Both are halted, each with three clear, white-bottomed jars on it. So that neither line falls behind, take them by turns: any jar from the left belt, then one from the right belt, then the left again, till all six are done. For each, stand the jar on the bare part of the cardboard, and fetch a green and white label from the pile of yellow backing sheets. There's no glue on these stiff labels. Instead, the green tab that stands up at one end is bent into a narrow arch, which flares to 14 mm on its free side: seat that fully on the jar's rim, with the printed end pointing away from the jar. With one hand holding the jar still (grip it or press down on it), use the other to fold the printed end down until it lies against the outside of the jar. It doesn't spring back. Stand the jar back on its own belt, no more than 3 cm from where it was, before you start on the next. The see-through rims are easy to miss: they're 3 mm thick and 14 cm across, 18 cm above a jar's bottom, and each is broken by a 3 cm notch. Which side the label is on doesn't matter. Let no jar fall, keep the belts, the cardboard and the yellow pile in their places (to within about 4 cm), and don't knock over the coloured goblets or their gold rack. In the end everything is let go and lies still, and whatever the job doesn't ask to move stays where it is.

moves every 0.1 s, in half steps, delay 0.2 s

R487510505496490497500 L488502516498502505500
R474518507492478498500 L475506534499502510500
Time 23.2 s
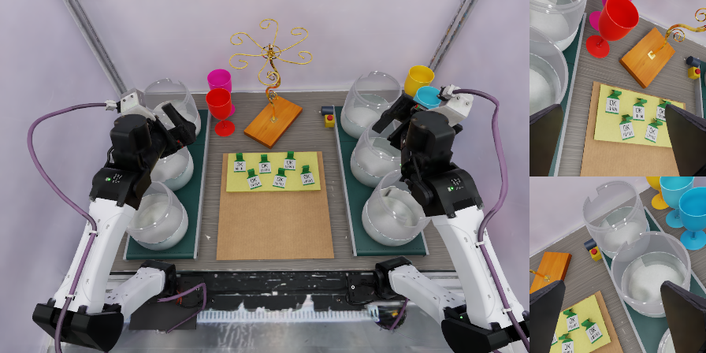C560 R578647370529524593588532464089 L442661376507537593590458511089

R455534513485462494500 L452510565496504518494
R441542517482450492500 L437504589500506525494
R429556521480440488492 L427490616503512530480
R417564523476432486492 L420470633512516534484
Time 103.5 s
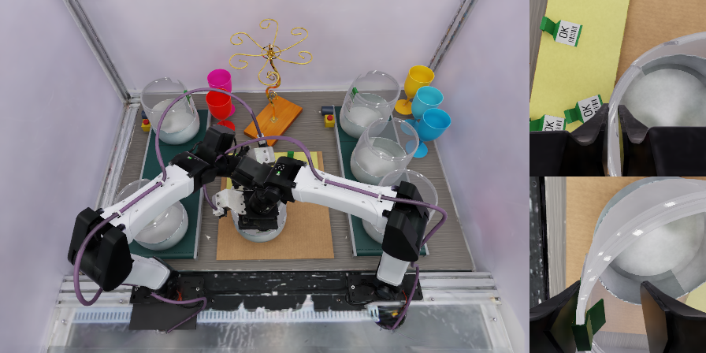C560 R492706333462592495485499599053 L493699364575562525519517403008

R500500475488496500500
R500500475491496500500
R502500478491496500500
R504502482493498499500
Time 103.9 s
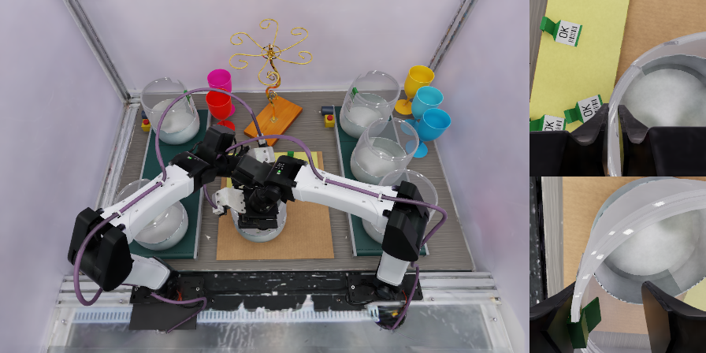C560 R492706333461592495485499599055 L493699364575562525519517403008

R503502485495498498500
R503502489
R503502494
hold
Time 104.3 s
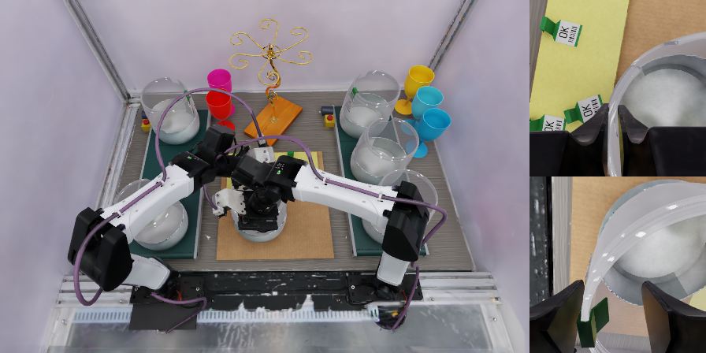C560 R492705332461592492484502599055 L494699364575562525519517403008

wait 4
R503474496504500507500 L503476501
R502448492508498514500 L503454501497500499493
R502416492513498525500 L501456502
R500396496516498530500 L502458508
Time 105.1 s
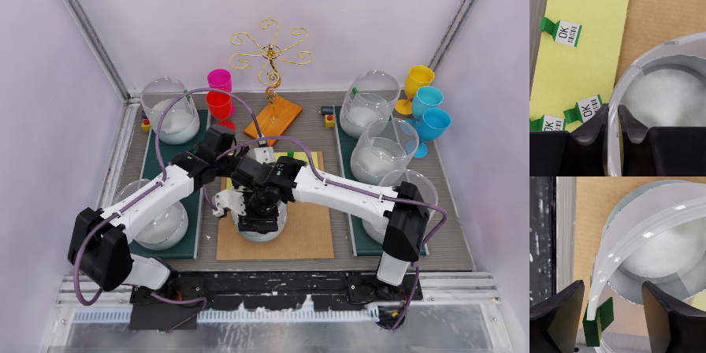C560 R492704331460591492484502599055 L494699363575562524518516403008

R497388499513498523500 L501472515505496497493
R495386503507500512500 L500480516506496499493
R508372502506506506500 L487468518501482502493
R529368495504510500500 L475454521498468505493
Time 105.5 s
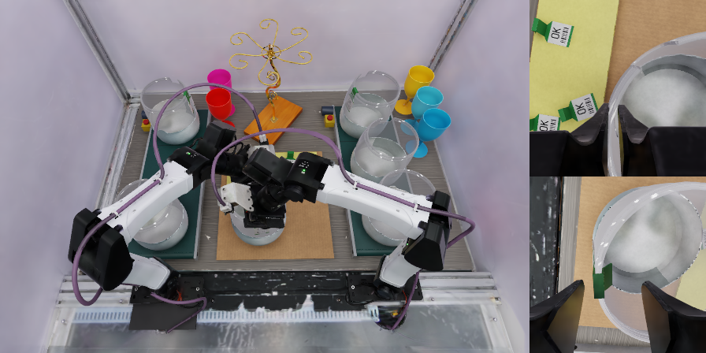C560 R493688329448585498484493598055 L494696361574564521517512402008

R559392499501518493500 L465416531500456504493
R577412512499526489500 L453388539506448503493
R595448537497532486500 L433372553512442500493
R608468559495538487500 L415366565515436499493
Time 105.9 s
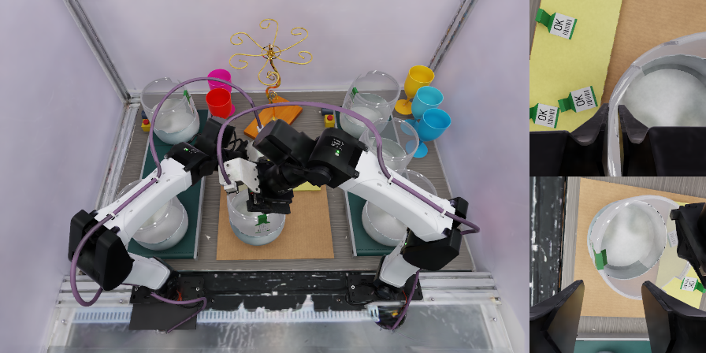C560 R496662328439579503488487598055 L492692362571566524524509403008

R621494587497540490500 L393388575514432497493
R628504596501540497500 L375412585515426499493
R630514600506536503494 L365450586513426499493
R624522601508530507494 L358476582512428500493
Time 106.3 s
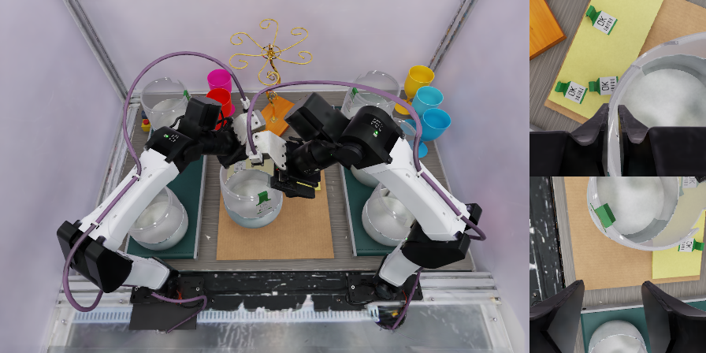C560 R511656337443581513507489599055 L484675369564564542546512412008

R610530609512526509493 L355486580512432500493
R599536621516524512500 L351492582513432502493
R594538626518522513500 L352494579511436503493
R594534626520522512500 L355494580511440503493
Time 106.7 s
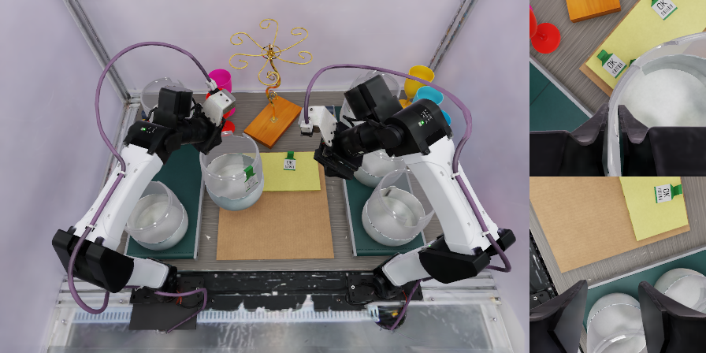C560 R535659350446580527531489594048 L465674380548565559570512430008

R595526623525522512495 L355490582511444503493
R598522620526524511495 L357486585512448505493
R603520617525524509495 L359472584516452505493
R607516615526526506500 L359452580523456505493
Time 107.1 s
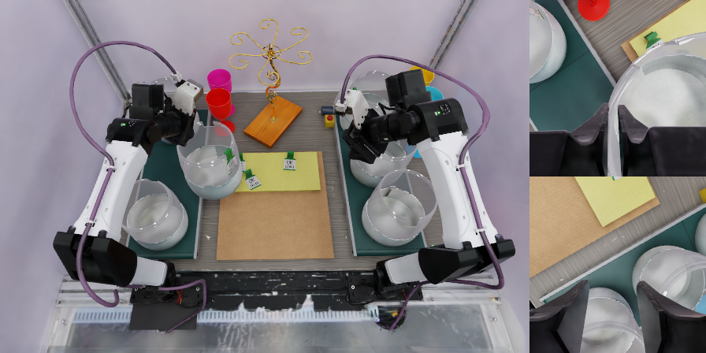C560 R553665366450576540549487586044 L445677388532567567585510449008

R609516616525526504500 L355446568529462507493
R612526616521526505500 L352450563530466509493
R615534617518526504500 L357478551528472510493
R615536615517528502500 L362502544525476509493
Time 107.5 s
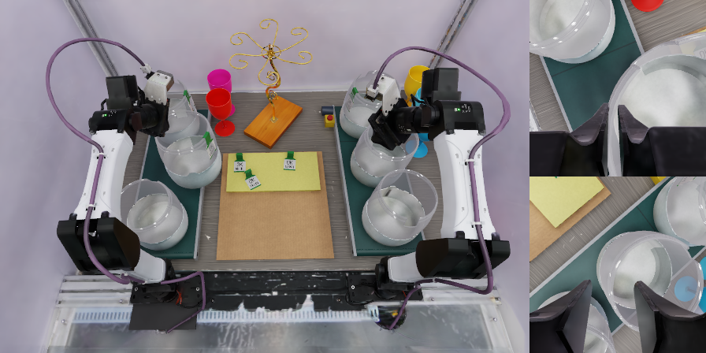C560 R570667378456570556564481574041 L426677395518567572594511467008

R609534607517526502500 L388532529521482509493
R605534600517526502500 L410564515514486508493
R595538589515524503500 L439566509509492509493
R587542580511524503500 L456548511512494509493
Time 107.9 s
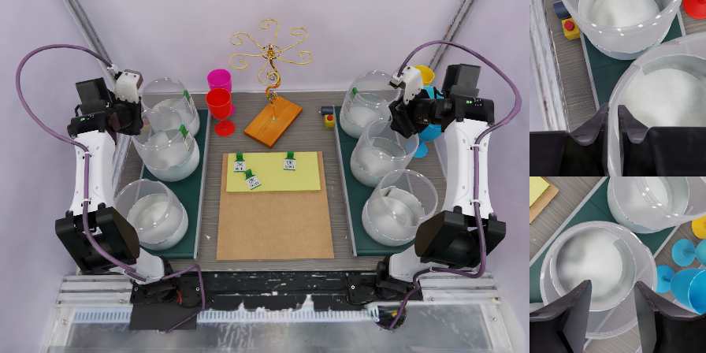C560 R587671391465566566575478562041 L407680398508564576597512480008

R564544563508520502500 L467526516515496510493
R548542549505518504500 L473522517516496509493
R534534536504512503500 L474510514514496508493
R530524529503510501500 L475500513514496508493
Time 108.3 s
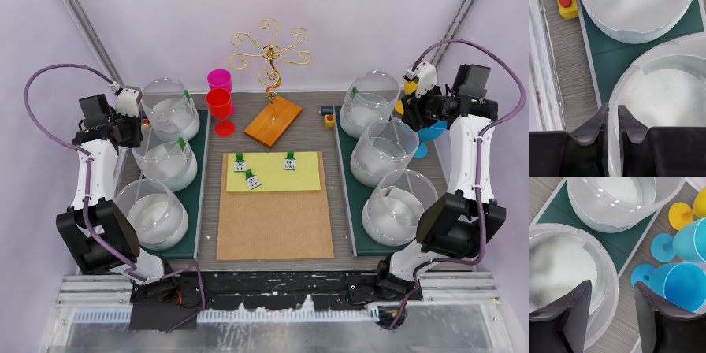C560 R597676399471563572582477553041 L404692396507567574598511481008

R528518526502508499500 L474494510512494509493
R526522522499506498500 L475494509511494508493
R527524520499506498500 L474494507509494509493
R527524520499506498500 L474494507509494509493
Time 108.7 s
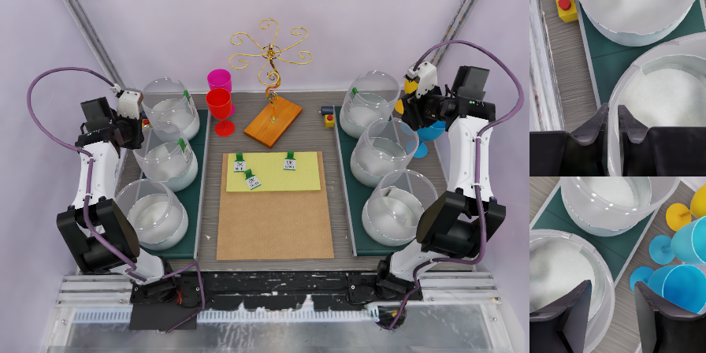C560 R597676400472561574583477551041 L404693397508565575597511481008

R523520517499506498500 L476494506509494509493
R515514510 L481494503507496508493
R506506503 L487494501504496507493
L490494499501496506493
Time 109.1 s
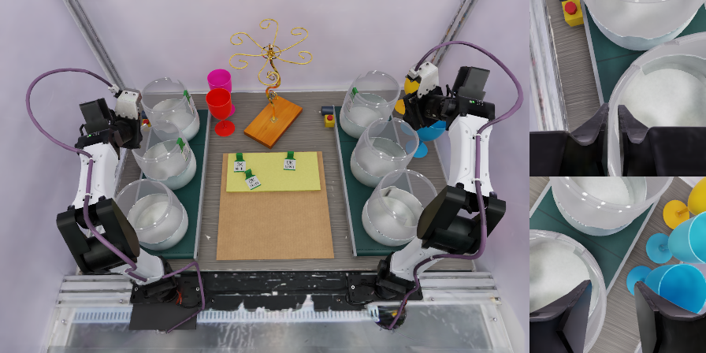C560 R600679403473561574584477549041 L403693398506563578598513482008

L492496498
L495494498
L499496498
L502496499
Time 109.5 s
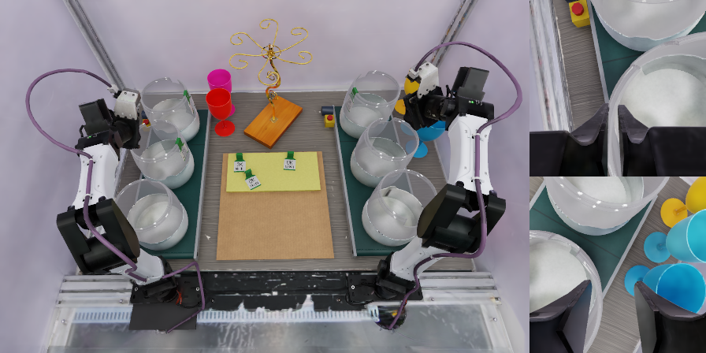C560 R601680403474562575584476548041 L401693398504562578597515483008

L502496499
L504496498
L504496500
L504496500
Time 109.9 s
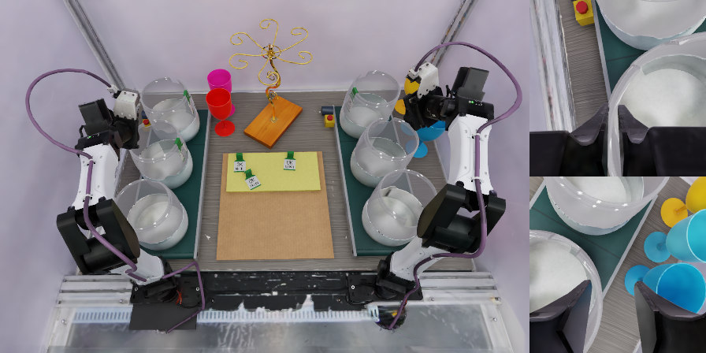C560 R601680403474562575584477548041 L400693398502562578597516484008

L504498500
L504498500
L504498500
L504498500
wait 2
L503506501
L503514501
L503514501501502497533
L503512501501502497533
L501512502499502498529
L500520500
L501530497492500498500
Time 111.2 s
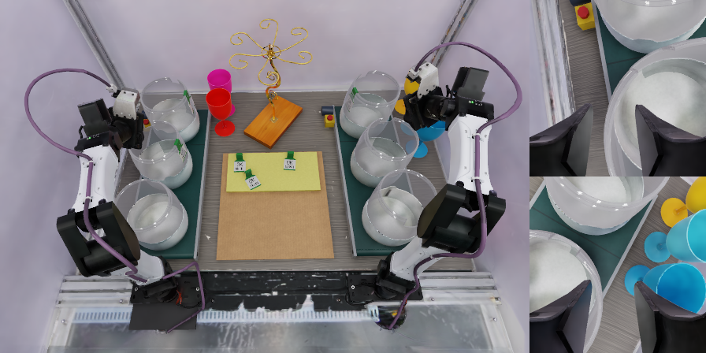C560 R601680403474562575584477548041 L401691398503560580597517484039

L499530498492500498500
L499530498492500498500
L499508498497500499500
L499484498504500503500
L497446499515500506500
L498408501523498508500
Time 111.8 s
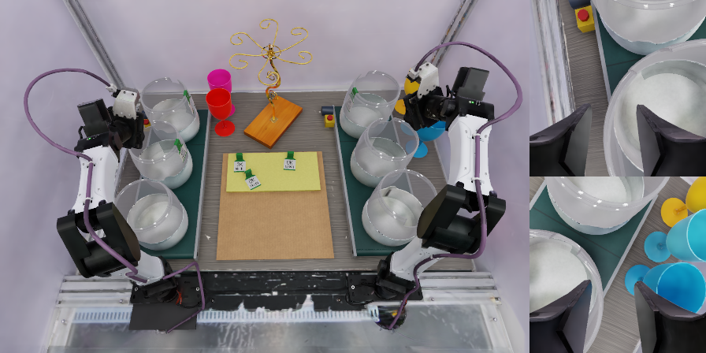C560 R601679403475562575584477548041 L401691398503560580597517484040

L517382506527508508500
L535362517527516508500
L565372526520528503500
L591398525509536500500
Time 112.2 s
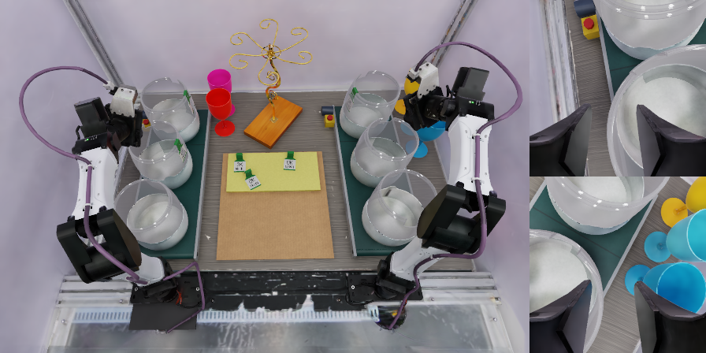C560 R601679403475562575584477548041 L401684398503555584597520484040

L619448521496546497500
L631492519486550496500
L637536516478554498493
L641558512475554500493
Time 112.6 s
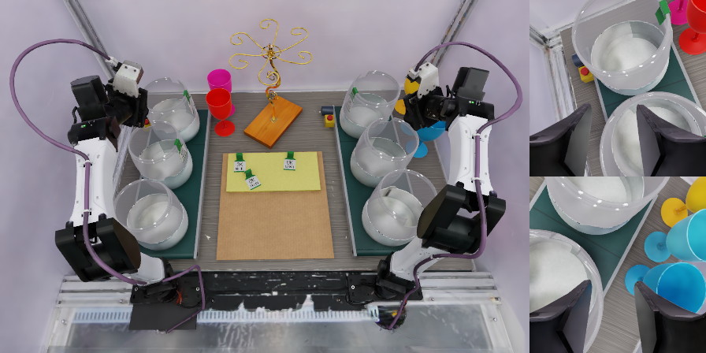C560 R601679403475562575584477548041 L414667404517546587593522470040

L640576505474556503491
L639584504475556505500
L632600500477558508494
L627612499476558511500
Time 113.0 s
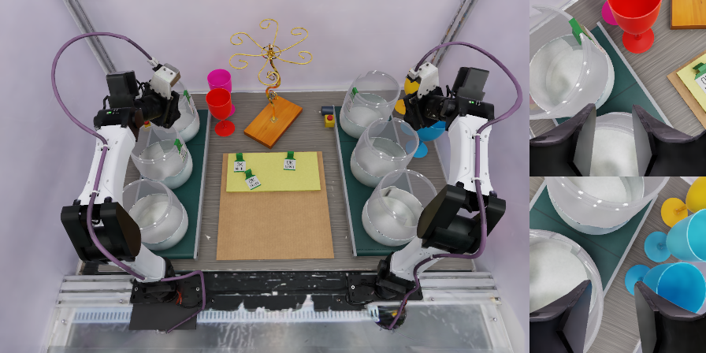C560 R601679403475562575584477548041 L436677406539555573581516444031

L618620495478556514500
L612626491479554516500
L601620488482552517500
L593616486482550517500
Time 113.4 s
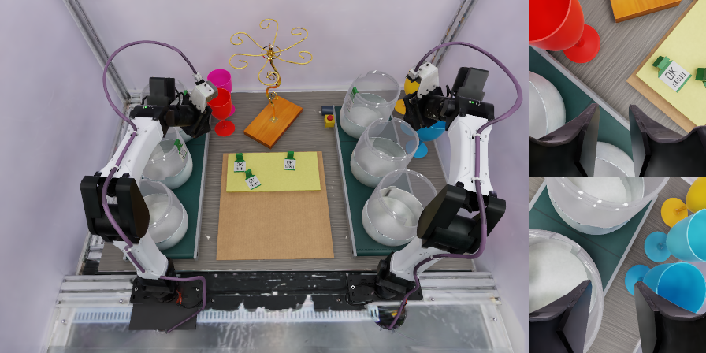C560 R601679403475562575584477548041 L455696406554566552563510423027

L576598488486546517500
L565582489488542516500
L545552491493532513500
L532532492494526510500
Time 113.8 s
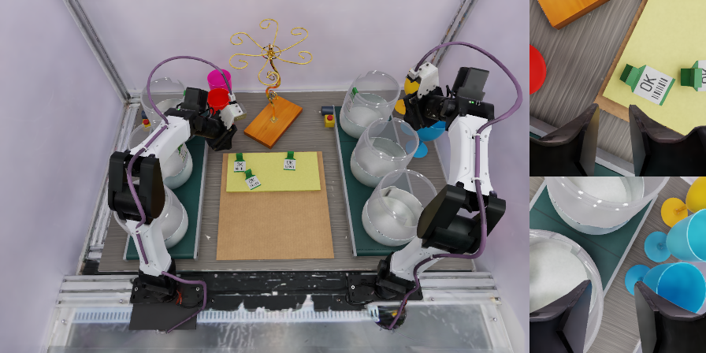C560 R601679403475562575584477548041 L469716404558575532543505410027

L517510493497516506500
L508500498497510504500
L504496495496508502500
L504496495496506502500
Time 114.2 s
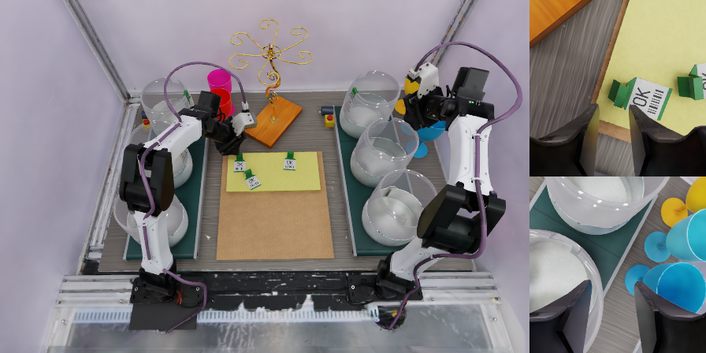C560 R601679403475562575584477548041 L474723404558578524533505406027

L504496495496506502500
L504498495496504502500
L504498495
L503502494
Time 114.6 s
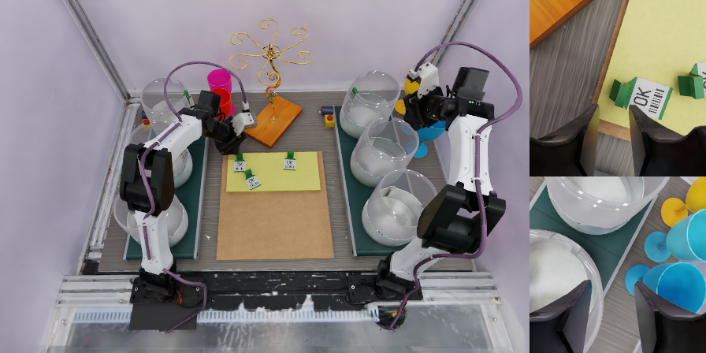C560 R601679403475562575584477548041 L474722404558578524532506405027

L503502494
L503502496
hold
hold
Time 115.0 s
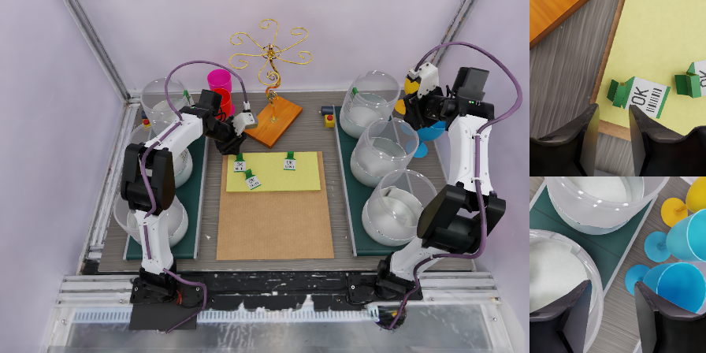C560 R601679403475562575584477548041 L474722403558579522530504405027

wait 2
R497514499496500500500 L508504502500502500500
R494528497492500502500 L514508501
R494550497487500505500 L514518501496504500500
R495566498481500506500 L513524499494504501500
R496576502477500508500 L507528501492502502500
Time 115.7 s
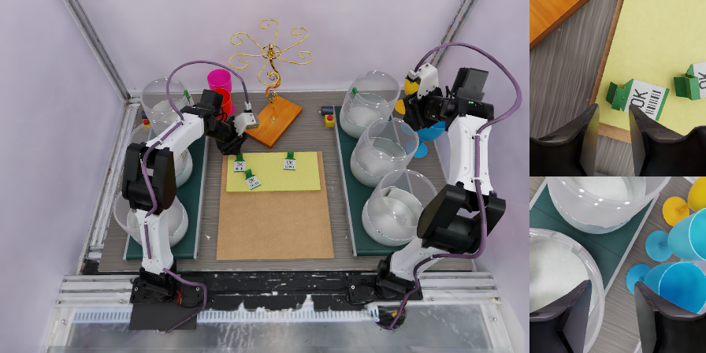C560 R600681402474562574585478549041 L475723403558579521529504404027

R497586504475500509500 L501532497490500503500
R497580504479500507500 L500528496492500502500
R496564500484500504500 L500522496
R496538502490500503500 L498512496
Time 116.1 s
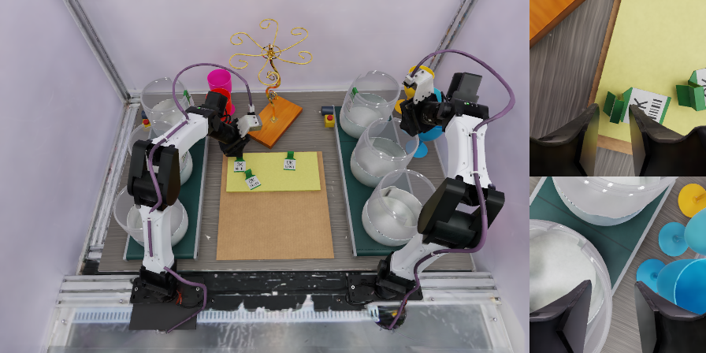C560 R600689402472567569585484550041 L477727404557580517528501404027

R498520505 L499506498
R499516507
R498516508
R498516508
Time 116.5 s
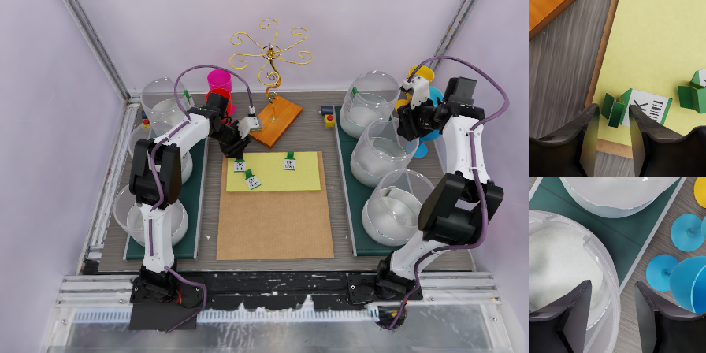C560 R600693401471570566585487551041 L477729404557581516528499404027

R499516507
R499514507
R501510506
R500502504
R502496504
R502494504
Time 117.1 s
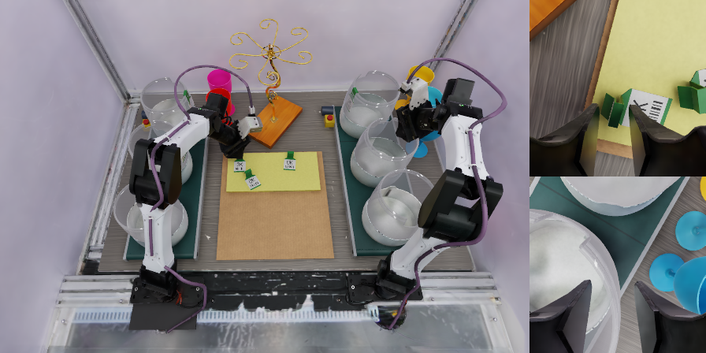C560 R600696401471571564586490551041 L477729404557581516528499404027

R502494504
R500494504
R500494504
R499494503
R499494503
R499494503
R499496503
R499496503502498499460 L499502498500500500474
R501496502502498499460 L499502498500500500473
R500498500502498499473 L498502496500500500483
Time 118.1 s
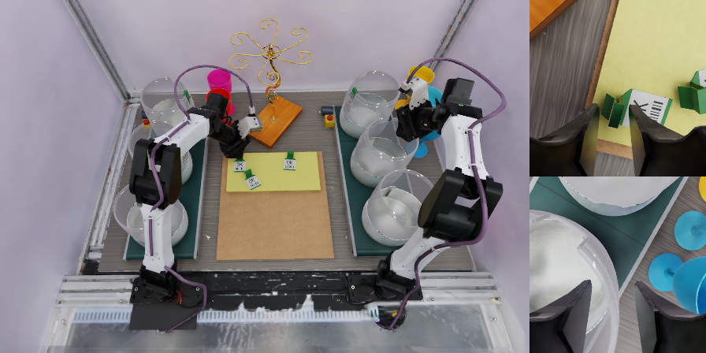C560 R600696402471571564586489550035 L477729404557580516528499404022

R500498500500500500494 L498504496498500501493
R500498500500500500494 L498504496498500501493
R500498500500500500494 L498504496500500500493
R491484496496492502494 L498486496503500501493
